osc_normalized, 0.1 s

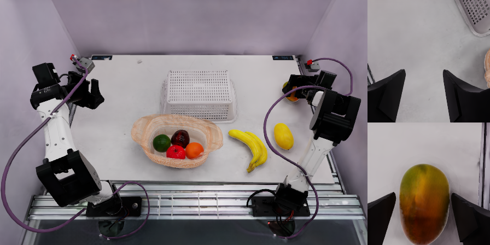R 520 -458 46, 85 15 -50, 10 -99 -13, 82. L 340 369 239, 73 -34 -59, -42 -91 1, 59. Camera -204 30 933, 52 2 -85, 0 -100 -2

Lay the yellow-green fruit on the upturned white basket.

[0.000, 0.000, 0.006, 0.000, 0.000, 0.000, -0.99, 0.000, 0.000, 0.000, 0.000, 0.000, 0.000, -0.41]
